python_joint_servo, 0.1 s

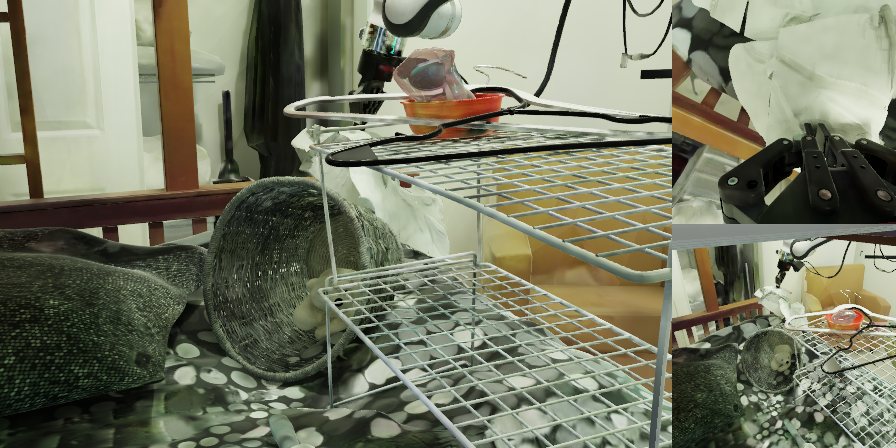R joints -5 32 -9 -85 8 136 -7, 769 -164 293, 30 -6 -95, 18 98 0, 9. Camera 303 1201 426, 35 -91 -23, -94 -35 0
arm.servo_j([-0.095, 0.561, -0.149, -1.478, 0.143, 2.366, -0.127])
arm.gripper.move(0.009)

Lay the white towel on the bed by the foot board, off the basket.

arm.servo_j([-0.102, 0.671, -0.131, -1.433, 0.161, 2.454, -0.140])
arm.gripper.move(0.000)
